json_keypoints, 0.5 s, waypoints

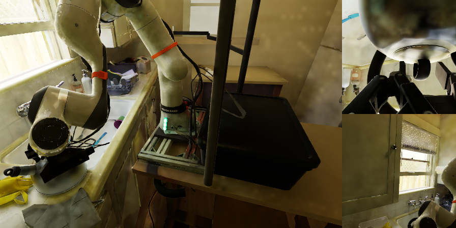R 341 422 154, 70 -36 -62, 45 89 -1, 44. Camera -247 763 600, 27 -82 -51, -95 -31 0
{"arm": {"points": [257.7, 464.9, 228.2, 326.8, 393.2, 153.9, 355.9, 450.5, 153.5]}}

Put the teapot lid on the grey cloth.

{"arm": {"points": [258.8, 465.0, 228.5, 335.9, 410.5, 153.4, 347.4, 432.5, 153.3]}}
